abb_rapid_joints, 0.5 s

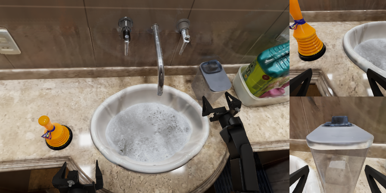R joints -35 14 1 -59 -13 17 7, 796 -275 89, 98 18 -4, 18 -98 1, 99. L joints -1 -6 2 114 6 1 -44, 558 241 63, 94 2 -35, 2 -100 0, 99. Torso joints 100. Base. Camera 429 109 794, 46 -12 -88, -6 -99 10
T_ROB_R: MoveAbsJ [-35.4,14.2,1.4,-58.8,-13.5,16.5,7.1], vmax, fine, tool0;
T_ROB_R: g_MoveTo 99.2;
T_ROB_L: MoveAbsJ [-0.8,-6.2,2.3,114.1,6.0,1.3,-43.7], vmax, fine, tool0;
T_ROB_L: g_MoveTo 99.1;
Set_torso [100.0];
Set_base [0.0,0.0,0.0];

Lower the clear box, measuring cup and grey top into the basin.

T_ROB_R: MoveAbsJ [-42.3,13.3,3.4,-47.0,-11.4,16.9,1.4], vmax, fine, tool0;
Set_base [-0.2,0.0,0.0];
